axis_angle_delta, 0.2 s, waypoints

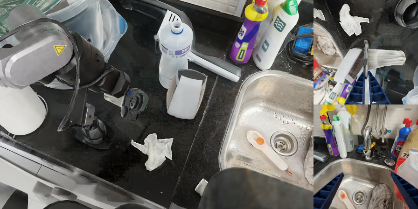R 436 -312 161, 92 26 -28, 28 -96 3, 101. L 350 264 174, 25 -36 -90, 17 93 -33, 7. Camera 31 70 813, 43 16 -89, 34 -94 0

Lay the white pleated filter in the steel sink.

left position: -0.3 -0.3 4.2; rotation: 0.21 -0.74 -0.64 7.8; gripper: 0.0
